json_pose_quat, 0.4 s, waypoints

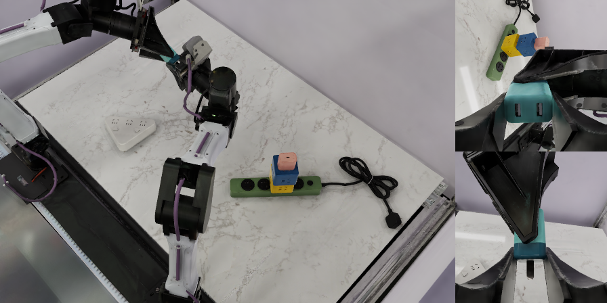R 353 83 323, -3 99 15, 99 1 17, 27. L 352 106 335, 64 -71 -31, -18 -53 83, 42. Camera -149 -602 1175, 40 40 -83, 71 -70 0
{"right": {"position": [0.353, 0.083, 0.323], "rotation": [0.496, -0.412, -0.507, -0.572], "gripper": 0.027}, "left": {"position": [0.352, 0.106, 0.335], "rotation": [0.478, 0.805, 0.093, 0.340], "gripper": 0.042}}

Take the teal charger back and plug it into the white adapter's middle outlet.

{"right": {"position": [0.351, 0.080, 0.324], "rotation": [0.497, -0.408, -0.511, -0.570], "gripper": 0.048}, "left": {"rotation": [0.480, 0.804, 0.095, 0.337], "gripper": 0.000}}
